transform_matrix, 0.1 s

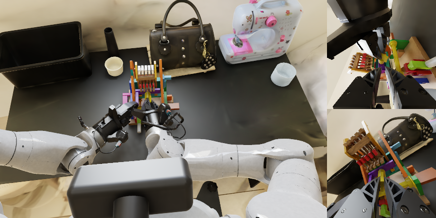R 467 -7 121, 95 14 -29, -5 -83 -55, 7. L 460 39 121, 69 -72 -8, -10 1 -99, 18. Camera 0 -27 856, 51 -4 -86, -7 -100 0
right matrix: 0.318 -0.046 0.947 0.467 -0.533 -0.835 0.138 -0.007 0.784 -0.548 -0.290 0.121; gripper: 0.007
left matrix: -0.716 -0.105 0.691 0.460 -0.695 0.008 -0.719 0.039 0.070 -0.994 -0.078 0.121; gripper: 0.018

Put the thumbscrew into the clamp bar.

right matrix: 0.318 -0.046 0.947 0.467 -0.533 -0.835 0.138 -0.007 0.785 -0.548 -0.290 0.121; gripper: 0.000
left matrix: -0.715 -0.105 0.691 0.460 -0.695 0.006 -0.719 0.039 0.071 -0.994 -0.078 0.121
